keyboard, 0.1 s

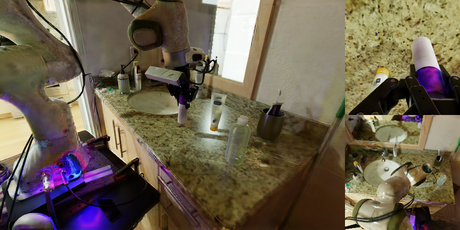R 48 261 616, 17 97 18, -74 0 67, 36. Camera 384, 1 45 89, 100 -2 0

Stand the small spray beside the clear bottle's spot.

> d13 r4 w22 e1 x36
